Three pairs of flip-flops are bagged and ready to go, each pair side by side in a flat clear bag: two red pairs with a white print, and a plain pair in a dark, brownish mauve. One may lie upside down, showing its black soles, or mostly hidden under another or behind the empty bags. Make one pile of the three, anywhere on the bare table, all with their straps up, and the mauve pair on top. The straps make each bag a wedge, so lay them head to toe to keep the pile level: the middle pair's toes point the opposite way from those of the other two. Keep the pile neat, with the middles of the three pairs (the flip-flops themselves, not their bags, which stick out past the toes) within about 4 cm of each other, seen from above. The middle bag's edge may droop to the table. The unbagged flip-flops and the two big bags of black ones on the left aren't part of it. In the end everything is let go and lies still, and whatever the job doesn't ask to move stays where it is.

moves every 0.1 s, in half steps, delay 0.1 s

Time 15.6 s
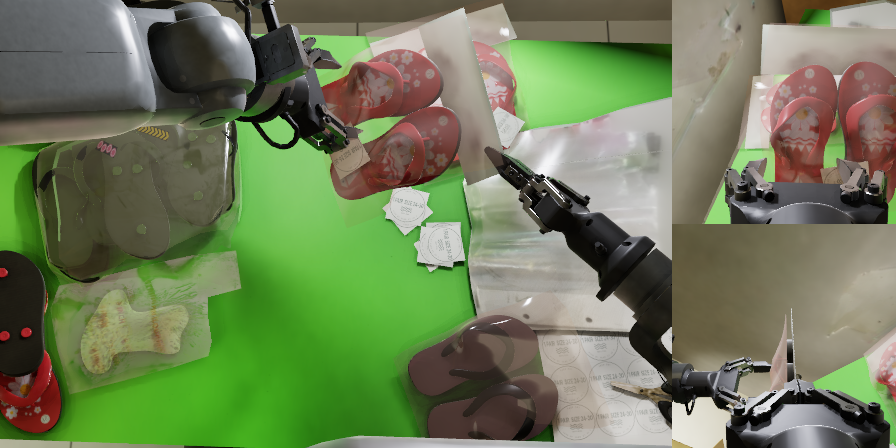C576 R537713326433520571551582525004e609682184 L503724343547584527531513406081e407601297

L510508505e500518506
L508510504
L506508506
L508508506
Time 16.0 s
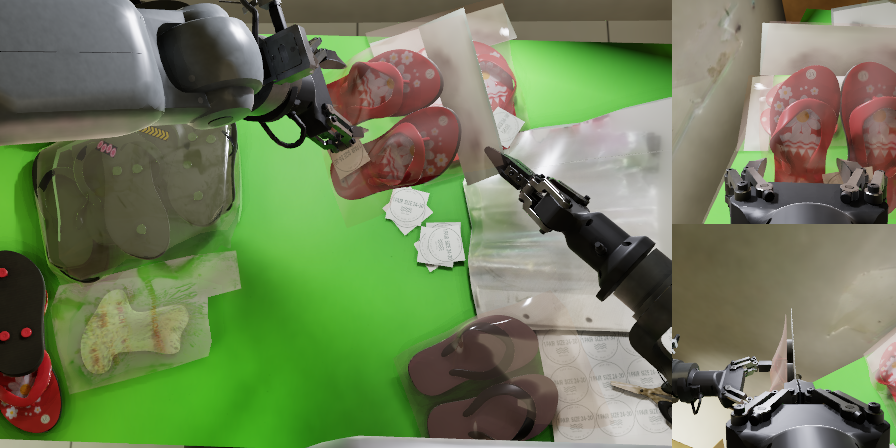C576 R537713326433520571551582525004e609682184 L505726344547584527531513406081e408604299

L508508506
L508506506
L506502504502500500460
L504498502502500500460
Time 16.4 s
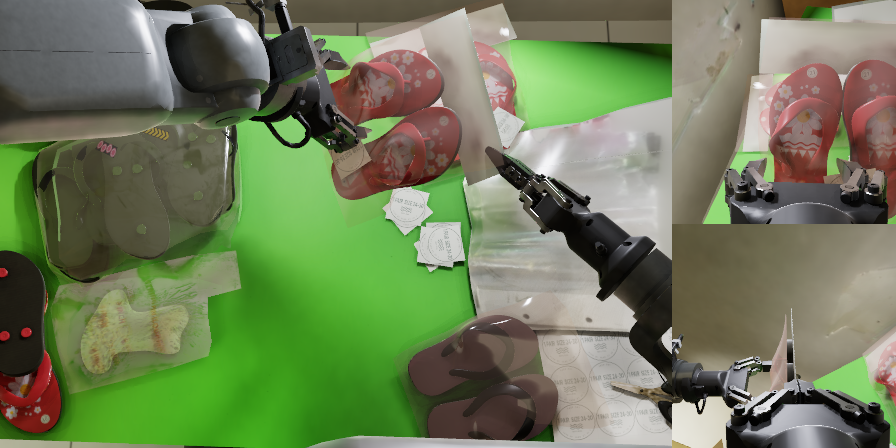C576 R537713326433520572552582525004e609682184 L506728345547584527531513406076e409605300

R498496498 L502496500502500500460
R498498498 L500498502502500500460
R498498498 L500498502500500500460
R498498498 L500498500500502500460
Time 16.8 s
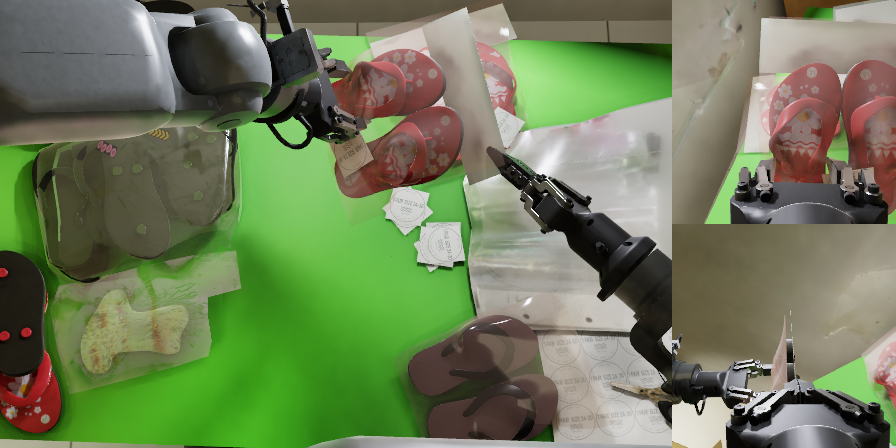C576 R537713326433520572552582525004e609682184 L506728345547584528531514406059e409605300

L500498500500500500460
L502498500500500500460
hold
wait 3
R498498500500498502532
